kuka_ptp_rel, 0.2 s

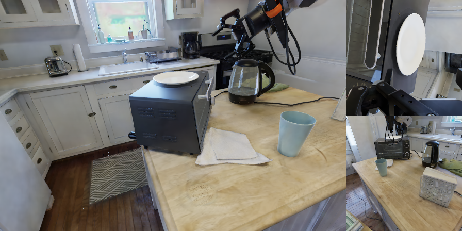R joints -5 14 -14 -106 72 119 -18, 704 -42 317, 53 66 -53, 33 41 85, 88. Camera 300 468 388, 72 -52 -46, -61 -79 -6

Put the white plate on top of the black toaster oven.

END
